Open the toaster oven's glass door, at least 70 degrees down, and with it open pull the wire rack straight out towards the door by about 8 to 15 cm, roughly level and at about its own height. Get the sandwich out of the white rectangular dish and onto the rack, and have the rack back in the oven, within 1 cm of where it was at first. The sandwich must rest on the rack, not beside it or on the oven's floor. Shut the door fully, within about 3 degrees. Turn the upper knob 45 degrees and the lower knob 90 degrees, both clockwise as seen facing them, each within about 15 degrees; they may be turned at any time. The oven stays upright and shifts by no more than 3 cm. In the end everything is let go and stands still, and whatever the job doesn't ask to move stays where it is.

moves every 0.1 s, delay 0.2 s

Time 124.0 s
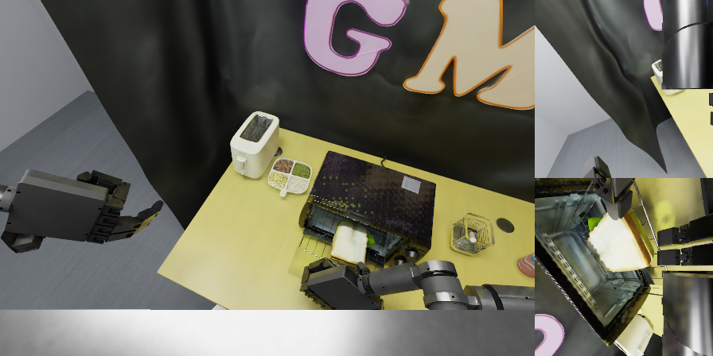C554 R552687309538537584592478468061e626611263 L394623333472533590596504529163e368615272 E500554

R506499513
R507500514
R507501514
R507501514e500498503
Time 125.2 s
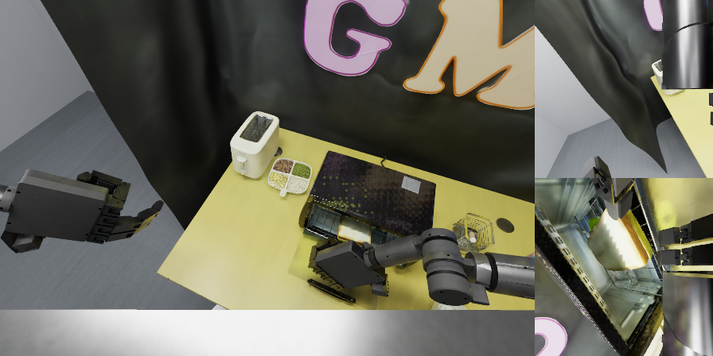C554 R559687324539537584592477467062e628606270 L394623333472533590596504529163e368615272 E500554

R503501506
R503501506
R502500506
R502500505
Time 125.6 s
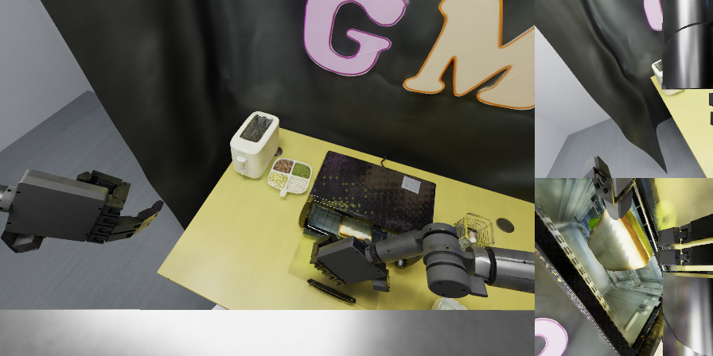C554 R560687326539537584592477467062e628605272 L394623333472533590596504529163e368615272 E500554

R502500504
R502501504
R502501504
R502500503
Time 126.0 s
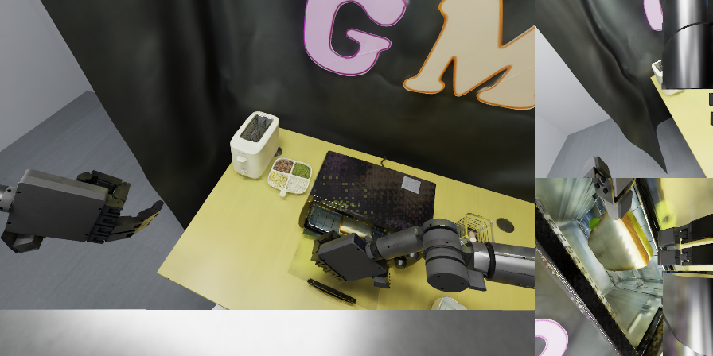C554 R561687328539537584592477467062e628604273 L394623333472533590596504529163e368615272 E500554

hold
R500501502
R501501502
R501500502
